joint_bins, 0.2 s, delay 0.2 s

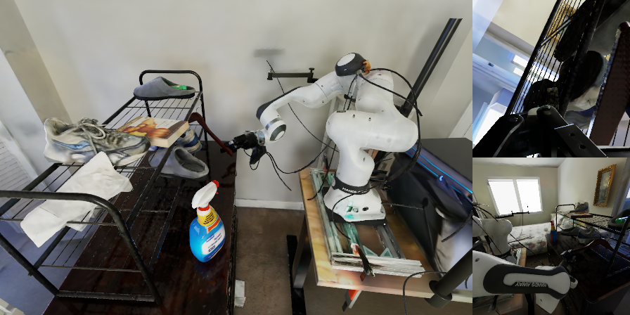R joints 71 -69 -123 -127 51 128 -94, 506 -180 107, 75 66 11, -43 35 83, 55. Camera 352 679 682, 9 -80 -59, -99 -11 0

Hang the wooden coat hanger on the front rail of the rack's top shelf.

128 128 128 128 128 128 128 164
